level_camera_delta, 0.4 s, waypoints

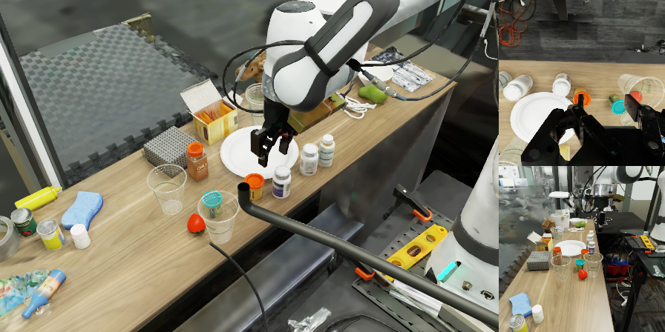R 50 712 749, -8 99 -7, -70 -10 -71, 57. Camera 912, 0 70 71, 100 0 0

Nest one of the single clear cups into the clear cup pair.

R397556443506504492501
